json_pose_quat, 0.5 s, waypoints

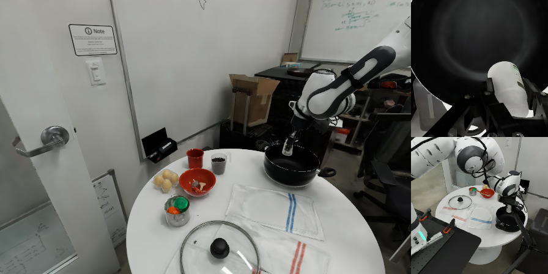R 619 -341 162, 18 1 -98, -1 100 1, 39. Camera 449 517 624, 53 -71 -46, -80 -60 0
{"arm": {"position": [0.619, -0.341, 0.162], "rotation": [0.090, -0.004, 0.996, 0.006], "gripper": 0.039}}

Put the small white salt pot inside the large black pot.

{"arm": {"position": [0.605, -0.362, 0.094], "rotation": [0.102, 0.048, 0.994, -0.004], "gripper": 0.000}}
